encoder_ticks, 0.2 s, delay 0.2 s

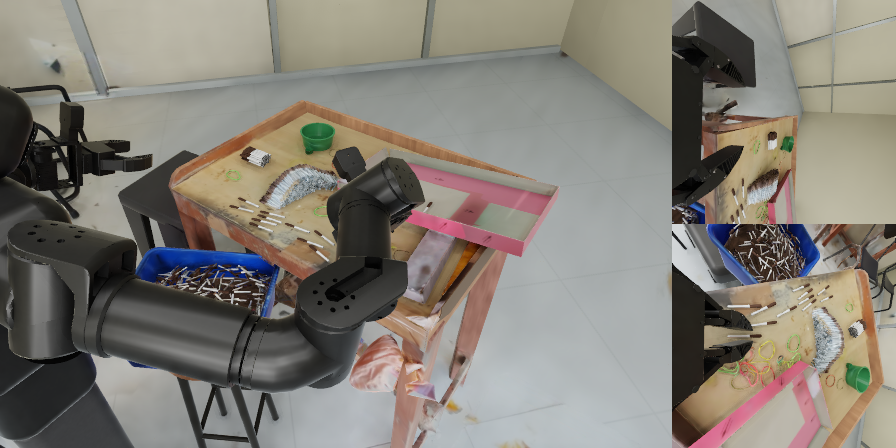R joints -70 -70 66 -99 -41 44 53, 521 -302 28, 27 50 -82, 88 -48 0, 18. L joints 3 7 10 -156 15 77 -4, 473 226 99, 94 -16 -31, -16 -99 3, 94. Camera -141 -671 695, 66 39 -64, 51 -86 0
1254,1255,2801,922,1577,2545,2651,18,2078,2130,2159,271,2223,2929,1997,94

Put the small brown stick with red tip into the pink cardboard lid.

1272,1258,2802,921,1571,2539,2628,13,2078,2130,2159,271,2223,2929,1997,94
